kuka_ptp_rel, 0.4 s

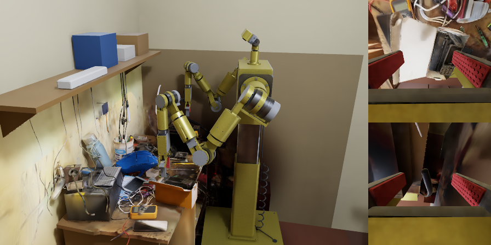R joints -59 84 -109 117 25 -143 -148, 408 -424 187, 0 0 -100, 4 -100 0, 83. L joints -122 -83 108 -115 -25 144 -32, 401 441 185, -4 2 -100, 0 -100 -2, 83. Camera 126 1768 928, 13 -93 -34, -99 -14 0

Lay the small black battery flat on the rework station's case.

R: PTP_REL {A1 0.80, A2 5.22, A3 -7.74, A4 -0.92, A5 0.29, A6 3.98, A7 4.17}
L: PTP_REL {A1 -0.11, A2 0.00, A3 0.00, A4 0.00, A5 -0.06, A6 0.02, A7 0.00}
